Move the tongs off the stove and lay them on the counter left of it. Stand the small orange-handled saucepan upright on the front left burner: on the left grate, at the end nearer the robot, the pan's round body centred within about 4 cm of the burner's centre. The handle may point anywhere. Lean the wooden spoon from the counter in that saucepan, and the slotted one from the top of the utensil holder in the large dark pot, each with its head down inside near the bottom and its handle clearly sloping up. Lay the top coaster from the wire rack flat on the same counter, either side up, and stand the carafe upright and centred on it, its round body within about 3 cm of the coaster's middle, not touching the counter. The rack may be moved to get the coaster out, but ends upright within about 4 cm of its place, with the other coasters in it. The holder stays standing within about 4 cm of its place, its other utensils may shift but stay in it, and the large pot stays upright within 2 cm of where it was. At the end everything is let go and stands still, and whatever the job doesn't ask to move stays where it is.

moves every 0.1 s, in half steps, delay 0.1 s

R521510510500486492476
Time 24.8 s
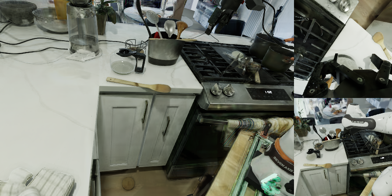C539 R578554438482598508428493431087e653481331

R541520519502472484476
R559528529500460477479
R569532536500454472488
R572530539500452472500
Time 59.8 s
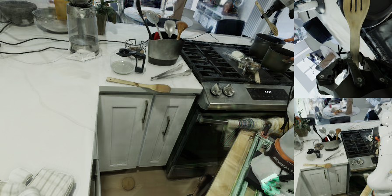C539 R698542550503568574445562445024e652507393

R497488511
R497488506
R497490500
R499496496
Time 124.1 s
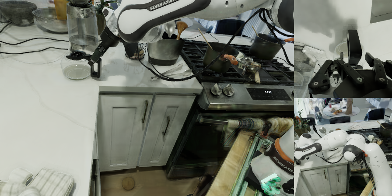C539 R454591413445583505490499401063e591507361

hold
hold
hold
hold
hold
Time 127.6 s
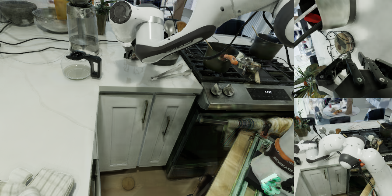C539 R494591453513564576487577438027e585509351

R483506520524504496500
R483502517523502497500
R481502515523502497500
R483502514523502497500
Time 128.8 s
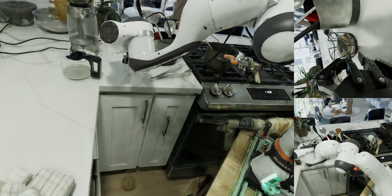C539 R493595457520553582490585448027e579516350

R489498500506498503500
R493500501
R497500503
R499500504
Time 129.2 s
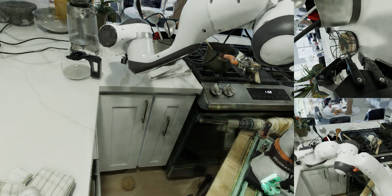C539 R492594456519551584489586450027e578517349

hold
hold
hold
hold
hold
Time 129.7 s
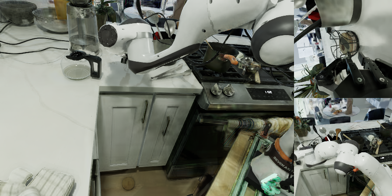C539 R491594457518551584489586450027e578517349

hold
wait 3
R504522521494502500500
R505544542490502501500
R505548545489502503500
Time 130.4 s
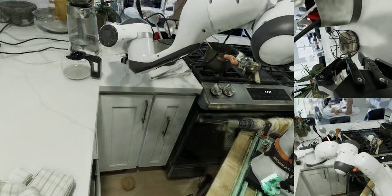C539 R492595459518551584489586450027e578518351

R504550547490502501500
R500542542492500500500
R497532534493500499500
R495524527493500499500
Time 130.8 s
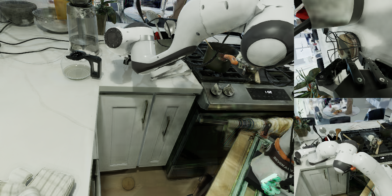C539 R494602467518553583488585449027e577521355

R494516523493500499500
R496510518493500499500
R496506516493500499500
R496506513493500499500
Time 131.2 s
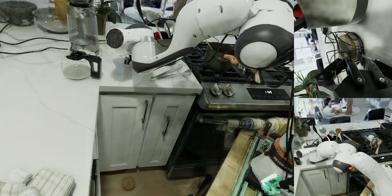C539 R495603471518553583488585448027e577523357

R494508508493500499500
R494510506493500499500
R494514503493500499500
R494520500493500499500
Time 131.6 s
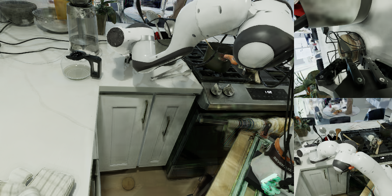C539 R495603473518553583488585448027e576524358

R496526499493500499500
R494530497494500500500
R494526497494500500500
R494520497494502500500
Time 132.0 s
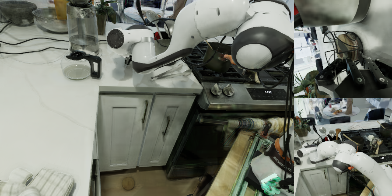C539 R495604473518553583489585448027e576525359

R497520497
R497520497497502500500
R497516500507502499492
R499510501517502495492
R500510503523502495494
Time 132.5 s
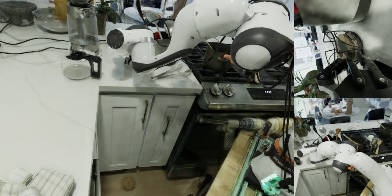C539 R494604474518551584489586450019e575526358

R501516499524502493500
R503514497518504496500
R504514496511504497500
R504514496507504499482
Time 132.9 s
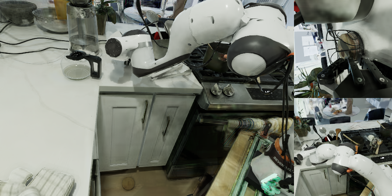C539 R494604474519543588491590458017e574528356

R504514496504504499482
R506516494503504500485
R507520493501504499489
R507520493501504499489
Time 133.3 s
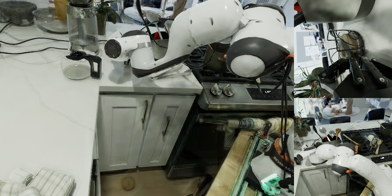C539 R494603475519543589491590458012e574528356

R507520493501504499489
R507518493
R507518493
R507518493
R507518493
R507518493
R507518493
R507518493
R507518493
R507518493
R507518493
R507518493
R507518493
R506496497501502499490
R504472499500500500490
R504444499
R504418499
R506394497
R509382494
R511380492
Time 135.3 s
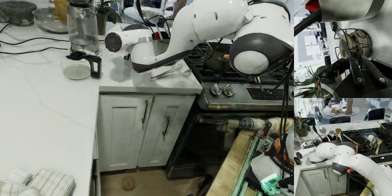C539 R492593476517542589490591459012e575525356

R516384487
R517418486496504496490
R517450483496504496490
R517478483496504496490
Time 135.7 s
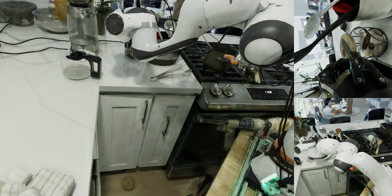C539 R492579477516541590490591460012e578520356

R516492482494504494490
R516494482494504494490
R516494482494504494490
R513494482496504496490
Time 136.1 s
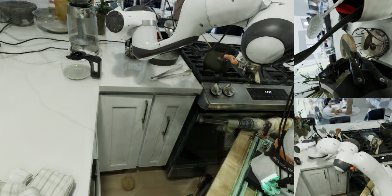C539 R493579476518542589491591459012e579519355

R510494485
R507494490
R507498496
R506500500
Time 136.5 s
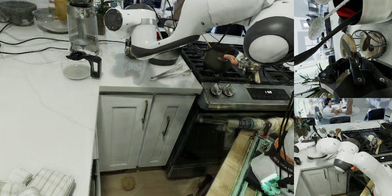C539 R494578474519543588492590458012e579518354

R503502503
hold
hold
R496500501
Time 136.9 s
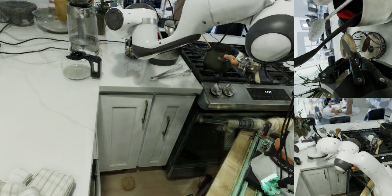C539 R495578474519543588492590458012e579517354

R496500501
R489500472
R482500445499498501490
R478500418497498503490
R487498429
R491496425497500503490
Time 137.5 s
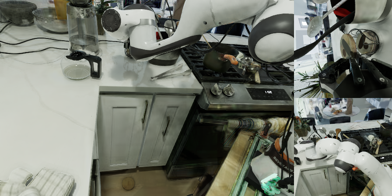C539 R491579465517544588494590456012e580516351

R492498424496502504490
R492500415496502504490
R495500435497502506490
R494500431497502506490
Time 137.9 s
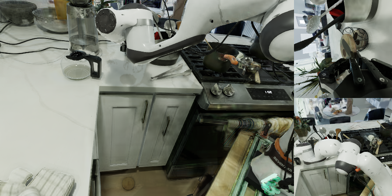C539 R488578454516546587495589454012e581513347

R494502428497502506490
R492504418497502506490
R495502435497504506490
R496516436497504506490
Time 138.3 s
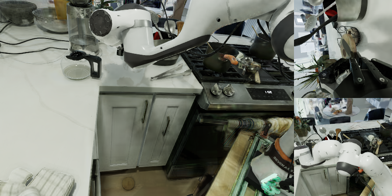C539 R485579442515549586495587452012e582511343

R495530438497502506490
R495540441497502506490
R496558448497502506490
R498572460497502506490
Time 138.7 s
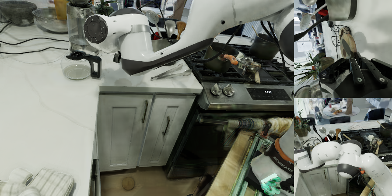C539 R483585433513551585495586449012e582510340

R500568475497504506490
R496572487499504507490
R492570497499502507490
R487566501500500508490
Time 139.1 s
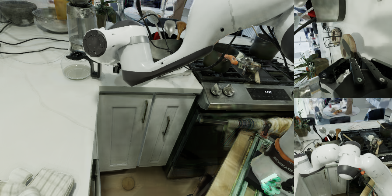C539 R485594428514553583495584447012e581511339

R486560503500500508490
R486546506501500507490
R486538508501502507490
R486532511503502509490
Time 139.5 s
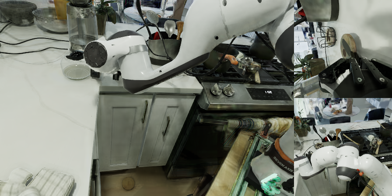C539 R485601426514554583496584446012e579514339

R486530514503502509490
R486530514503500509490
R486532517503500509490
R486532517503500509490
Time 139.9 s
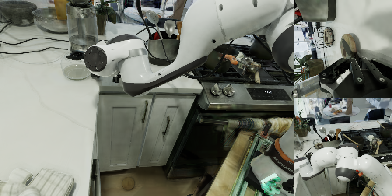C539 R485604426514554583495584446012e578515339

R487528518503500509490
R487522518503500509490
R487516518504502507490
R487510518503502506490
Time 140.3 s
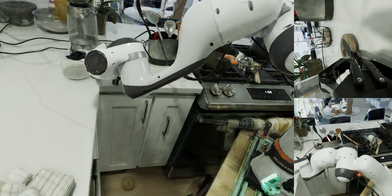C539 R485606426514555583495584446012e578515339

R487510518503500506490
R487508518504500507490
R486508517503500506490
R489506514
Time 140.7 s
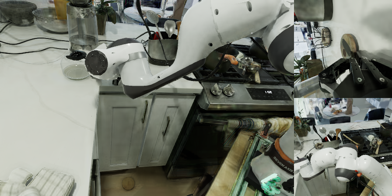C539 R484606427513555583493584446012e577516339

R490506510
R491504506
R494504503
hold
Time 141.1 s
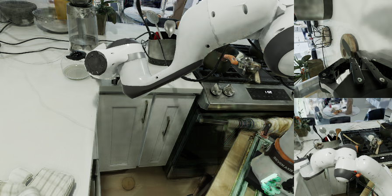C539 R483607429513554583492584447012e577517339

hold
hold
hold
hold
R500496494499500501517
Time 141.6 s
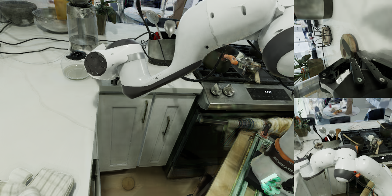C539 R483607429513554583493584447012e576518339

R502490490496500501517
R500486483496500501517
R504482479497502500508
R506482475
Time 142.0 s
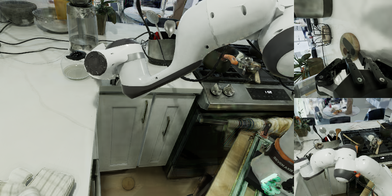C539 R482607428511554583493584446029e576518339

R507478470
R509476469
R510474468
R513472470
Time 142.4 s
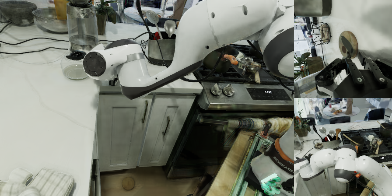C539 R480607426510555583493584446029e576517339

R516472476499506499500
R520472480499506499500
R521474485497508497500
R523474486497508497500
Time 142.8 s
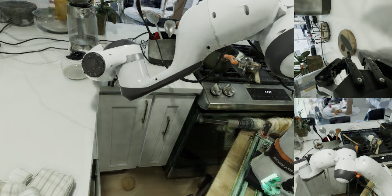C539 R479606425509555583493584446029e577517338

R523476486497508497500
R523476486497508497500
R520478486497506497500
R516486487
R511494492
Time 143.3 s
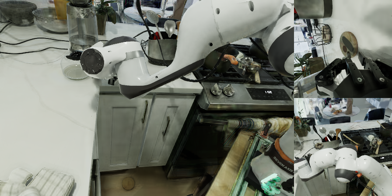C539 R481603423512555583491584446029e577516338

R510502496
R506506500
R503504503
hold
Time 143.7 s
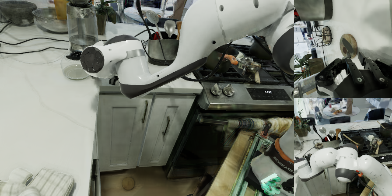C539 R482603423513555582492583445029e578515338

hold
hold
hold
R496454493
R495410483
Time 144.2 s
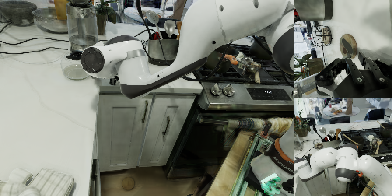C539 R482603423513555582493583445029e579513338

R490378476497498503534
R489364472493498507534
R488388473481494513531
R487416479472492520521
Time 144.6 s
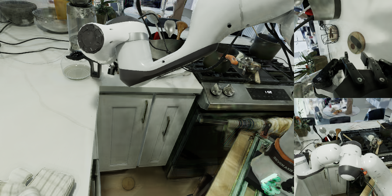C539 R480585419509559580491581442050e584507338

R487444484464490524512
R485460490459486526500
R476472493457484528500
R469476491459484529500
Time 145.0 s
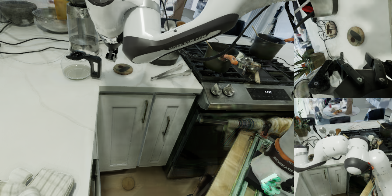C539 R478575417498574568485567427063e592500341

R462482490459484529500
R458490488459484529500
R456498490459484529500
R458502494460484531500
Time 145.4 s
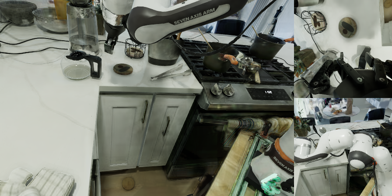C539 R473572415482585549483546413063e597497345

R459504495460486531500
R459506495462486529500
R459506495463486528500
R462506498467488527500
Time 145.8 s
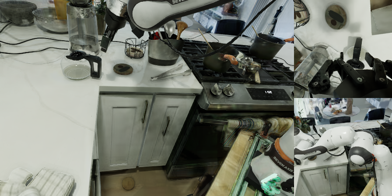C539 R467572413466590527485523404063e598497350

R463508502473490521500
R466512505479494518500
R466514508481494515500
R463516511484496515500
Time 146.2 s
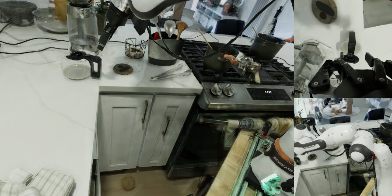C539 R464571411457590513488508401063e599497353

R462516512484496515500
R460516517486496514500
R466514519491498511500
R470512524496500507500
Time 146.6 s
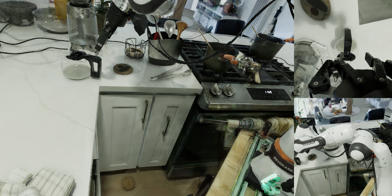C539 R462572410452588504491500400063e599498355

R474512522
R476510521
R477510520
R480512520
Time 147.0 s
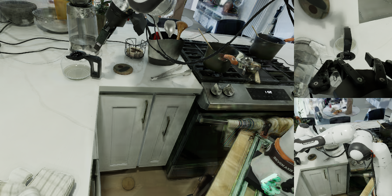C539 R461572410452587504491499400063e598499356

R483512520
R486510514
R490504507
R496498501
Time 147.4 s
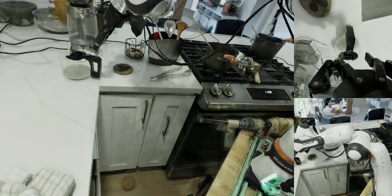C539 R459574413451587504490499401063e597500357

R500496497
R503494497
R506498497
R506498497
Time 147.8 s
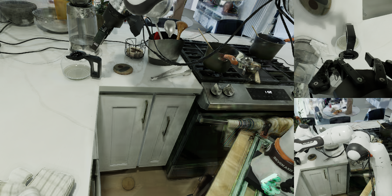C539 R458573413450587504490499401063e596501358

R506500497
R506500497
R506500497
R506500497
R506500497
R506500497
R506500497
R506500497
R506500497
R506500497
R504500499
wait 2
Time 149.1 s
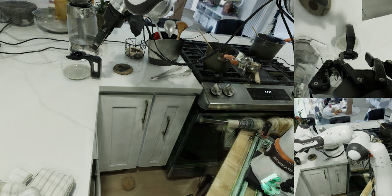C539 R459573412451587504490499401063e596501358

hold
hold
R491526503
R483548505500502500500
R479554507
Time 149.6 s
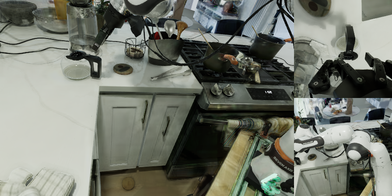C539 R459575412451587504490499401063e596501358

R470560510
R465556510
R463548508501502504500
R463538508
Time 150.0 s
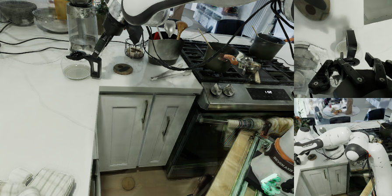C539 R458583413452588504489499401063e594503359

R462528507
R465524507
R462520507
R462520507
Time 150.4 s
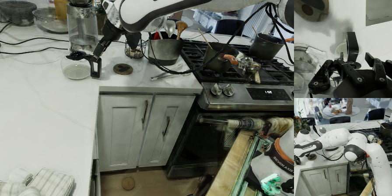C539 R457586413452588504489499401063e592505359

R460520508
R460522508
R463516508
R466512508
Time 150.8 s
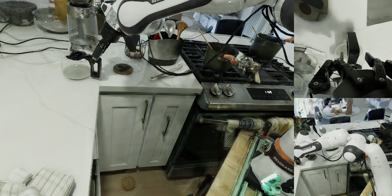C539 R456589413452588504489499401063e591506360

R469508508
R470506507
R470504507
R474506505
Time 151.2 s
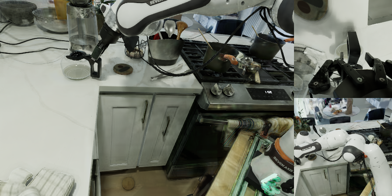C539 R454589413451587505489499401063e590508360

R482504504500502503460
R490502504500502500460
R496498501500502500460
R500496500500502500460
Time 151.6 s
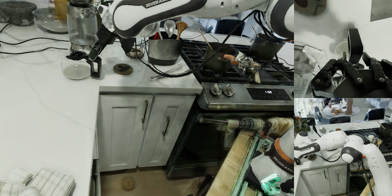C539 R451590414450586505489499401035e588510361

R504496499499502499461
R506498500499502499471
R507500499499502499472
R507500499499502499472
